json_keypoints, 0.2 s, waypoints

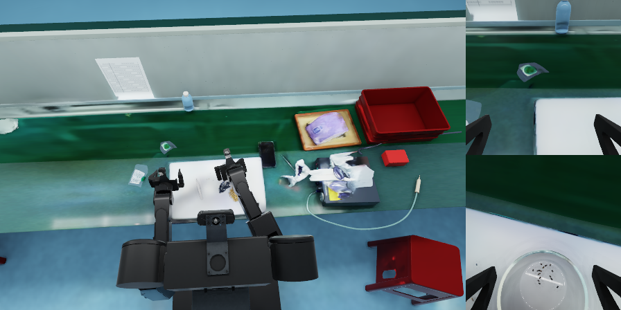R 475 -40 44, 61 19 -77, 30 -96 0, 94. L 442 233 87, 93 1 -36, 2 -100 0, 99. Camera -90 -30 1234, 47 -3 -88, -5 -100 0
{"right": {"points": [401.8, -62.8, 136.1, 458.6, 14.4, 44.0, 492.4, -94.6, 44.2]}, "left": {"points": [330.5, 231.3, 130.1, 443.2, 173.5, 86.6, 441.4, 292.6, 86.9]}}

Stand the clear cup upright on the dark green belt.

{"right": {"points": [400.0, -61.9, 132.3, 457.5, 12.6, 40.0, 489.8, -91.2, 40.4]}}
